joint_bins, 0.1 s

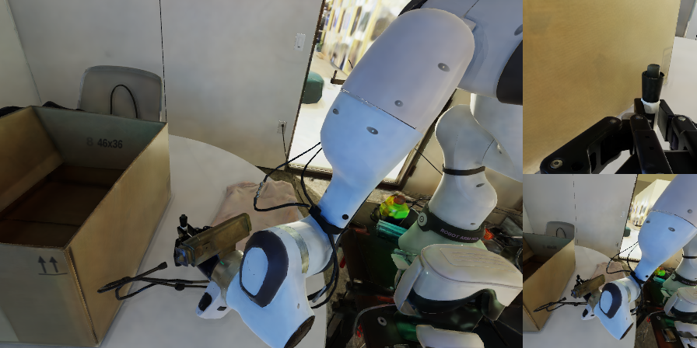R joints 35 46 -4 -114 -103 109 -19, 629 116 101, 76 -62 -18, -63 -77 1, 16. Camera 458 538 551, 3 -85 -52, -98 -12 14

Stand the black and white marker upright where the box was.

128 130 128 129 128 128 128 0
